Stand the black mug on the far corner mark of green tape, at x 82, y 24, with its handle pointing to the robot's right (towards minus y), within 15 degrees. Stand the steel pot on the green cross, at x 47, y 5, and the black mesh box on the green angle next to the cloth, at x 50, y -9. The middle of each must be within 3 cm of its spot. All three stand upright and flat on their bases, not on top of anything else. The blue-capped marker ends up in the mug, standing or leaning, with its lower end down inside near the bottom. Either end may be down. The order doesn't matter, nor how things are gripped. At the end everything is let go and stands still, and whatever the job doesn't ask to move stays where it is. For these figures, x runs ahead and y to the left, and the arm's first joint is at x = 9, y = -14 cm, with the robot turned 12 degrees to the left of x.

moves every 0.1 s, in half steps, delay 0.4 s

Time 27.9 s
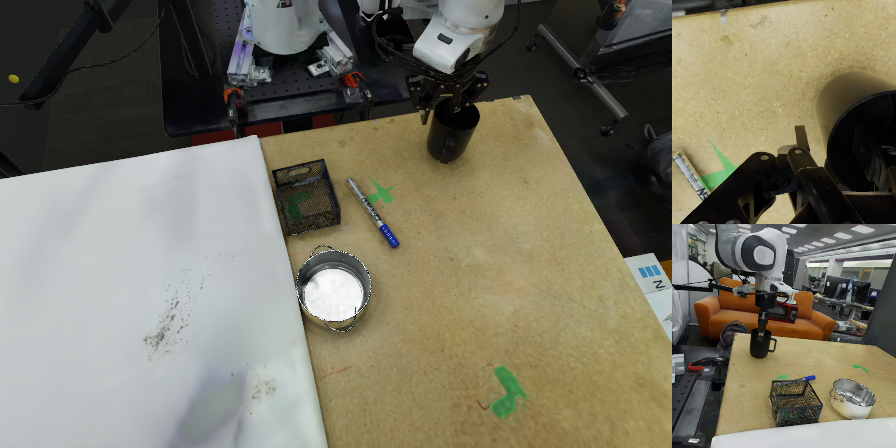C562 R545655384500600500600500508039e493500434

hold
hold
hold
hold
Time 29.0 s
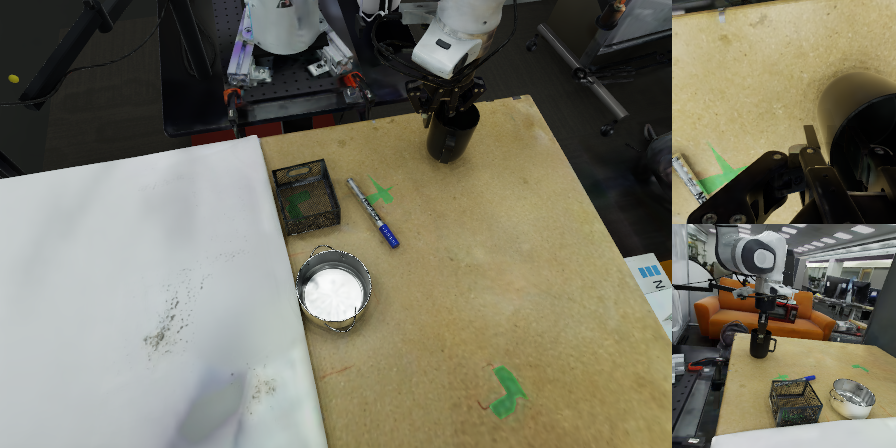C562 R545656384500600500600500508017e494501433

R502478498500500498495
R504456482500504500495
R504444468500510502495
R504462474500508500495
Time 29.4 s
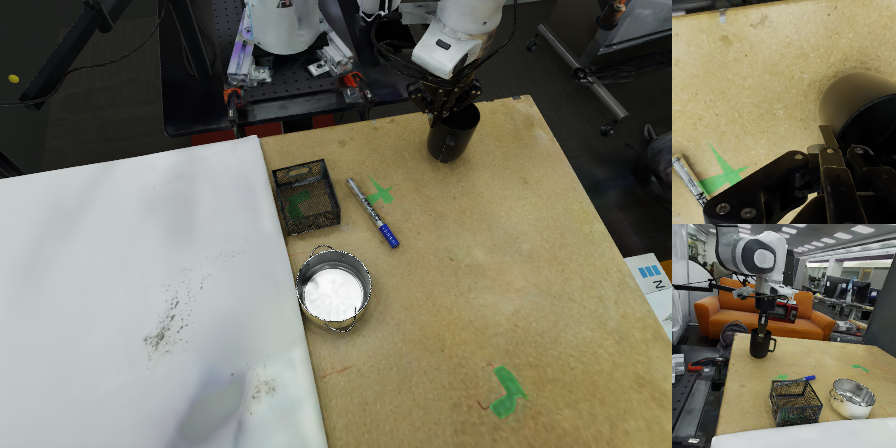C562 R545656384500600500600500508004e493500434

R500490492
R498508506
hold
R504498498
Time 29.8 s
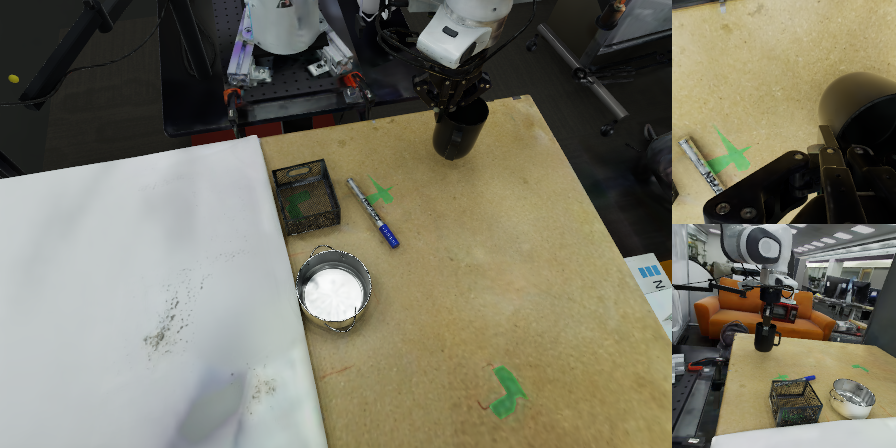C562 R546646379500600500600500503004e490499437

hold
hold
hold
R504498482500502500495
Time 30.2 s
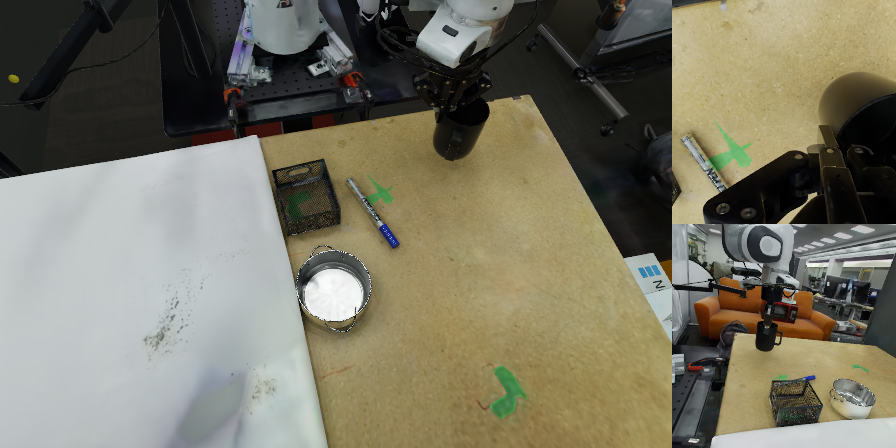C562 R546647380500600500600500503004e490499437

R506498464500504500495
R511498440500512500495
R511500432500518502495
R511500428500522502495
R511500430500524502495
R511498428500526500495
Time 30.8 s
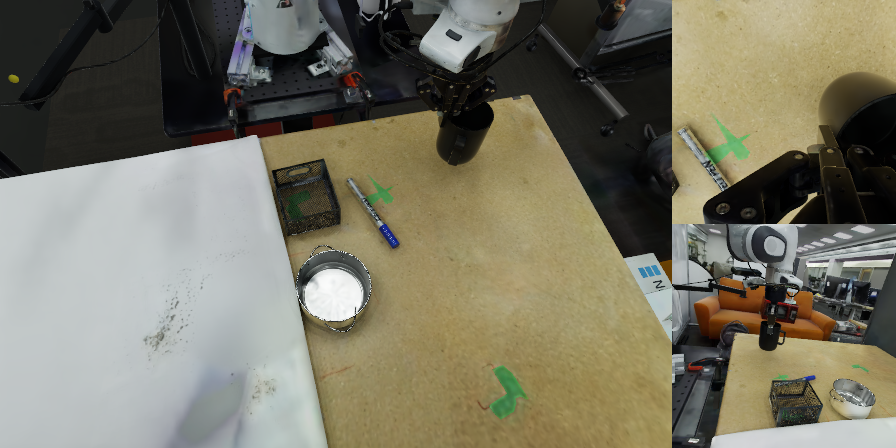C562 R547647374501600500600499499004e491500434

R511498430500526502495
R511498430500526502495
R511500430500526502495
R511500430500526500495
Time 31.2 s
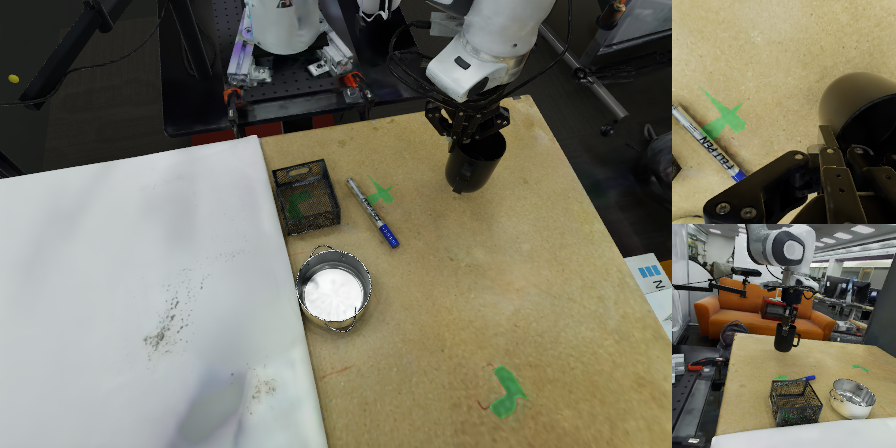C562 R550647359500600500598500481004e495503426

R511498430500524500495
R513498430500524500495
R513498430500526502495
R513500430500526502495
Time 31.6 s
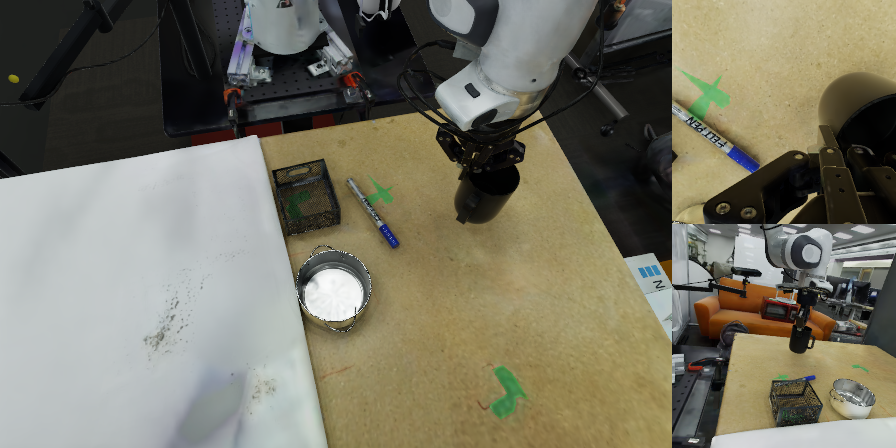C562 R552646345500600500593500462004e498507419

R511498430500526502495
R511498430500526500495
R511498428500526500495
R513498428500526500495
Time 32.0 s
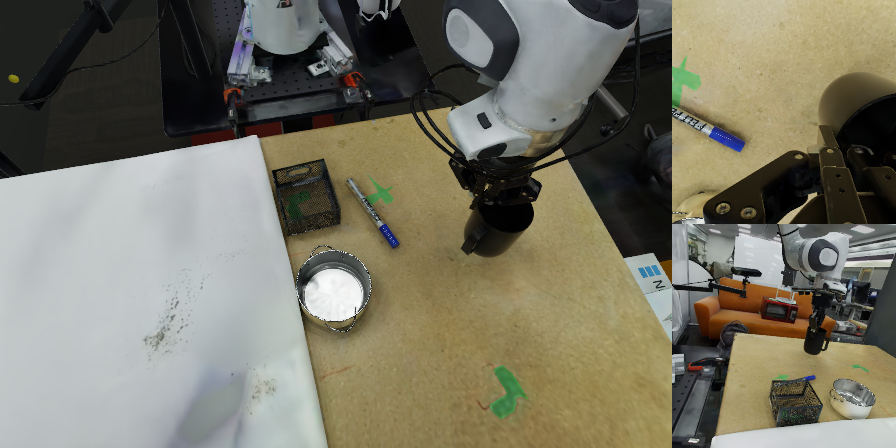C562 R555646330500600500584500446004e502513412

R513498430500526502495
R511498430500526502495
R511498428500526502495
R511500428500526500495
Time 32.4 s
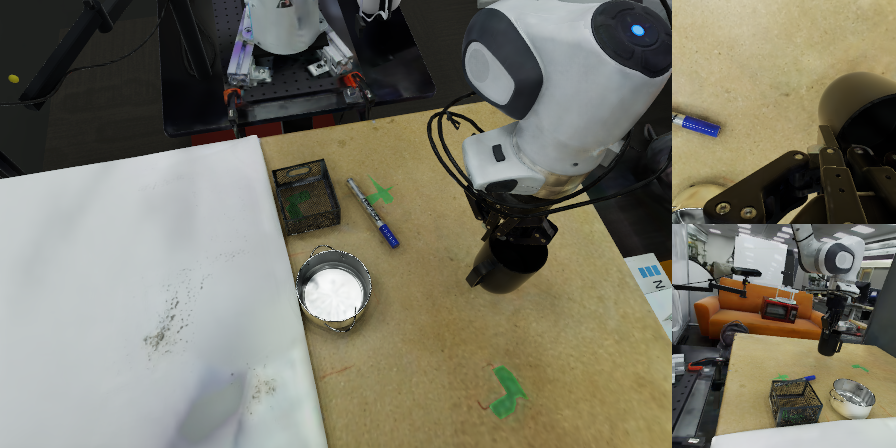C562 R557645316500600500572500430004e506520405

R511500428502526500495
R511504428502524502495
R511506426500526502495
R511514434498524502495
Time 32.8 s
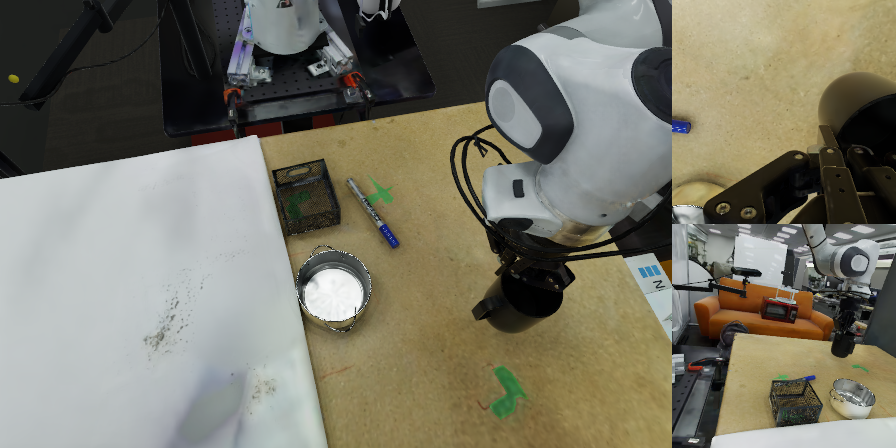C562 R560645302500600500557500418004e509529398

R507518446500518500495
R503516458500512500495
R502518470500508502495
R500520484
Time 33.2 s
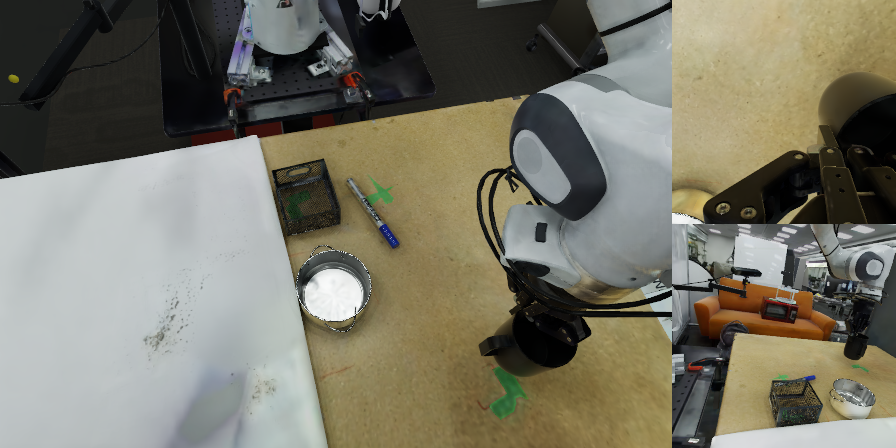C562 R563647288500600500541500409004e512541391

R500522490500504502495
R496518488
R496514488
R498514492
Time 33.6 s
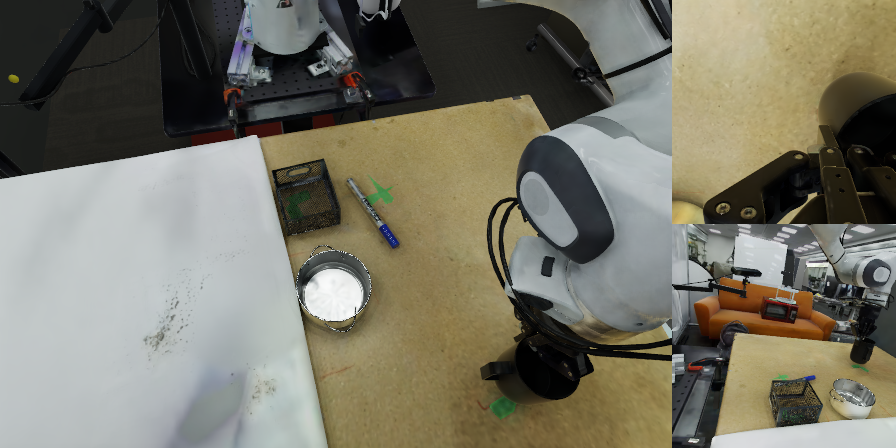C562 R564651283500600501536501407004e513551386

R500514494
R498510494
R498510494
R496506496
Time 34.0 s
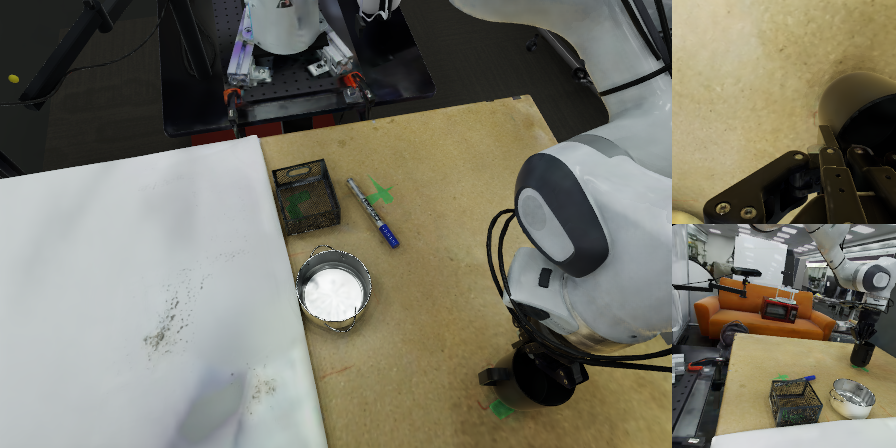C562 R564654281500600501535501406004e513555385

R496502496
R496500498
R496500498
hold
